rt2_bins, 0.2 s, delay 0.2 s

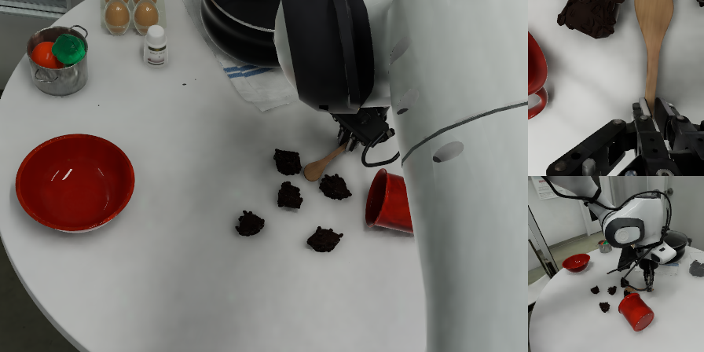R 649 -141 13, 0 1 -100, 79 61 1, 9. Camera 1 197 862, 55 -18 -81, -10 -98 15

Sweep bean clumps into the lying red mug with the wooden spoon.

0 124 125 138 130 128 130 255
